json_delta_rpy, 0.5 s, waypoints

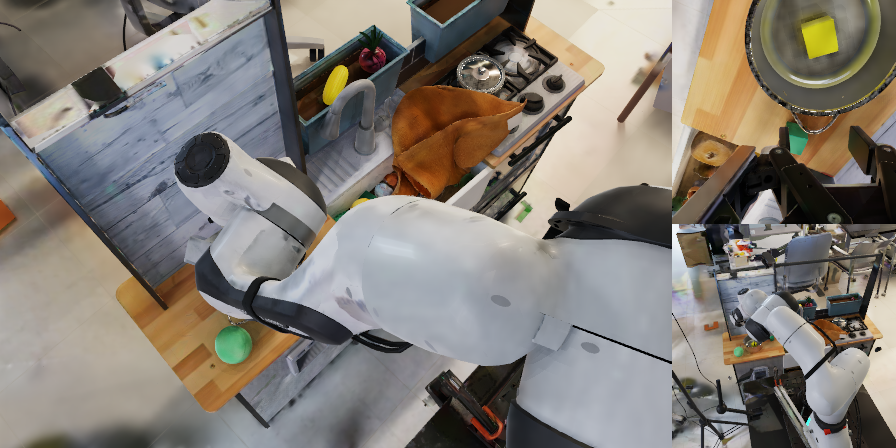R 711 173 106, 5 -21 -98, 89 45 -5, 53. Camera 345 360 944, 34 -30 -89, -67 -74 0

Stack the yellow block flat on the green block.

{"arm": {"position": {"x": -24.8, "y": 46.0, "z": 21.6}, "rotation": {"roll": 10.5, "pitch": 3.0, "yaw": 15.9}}}
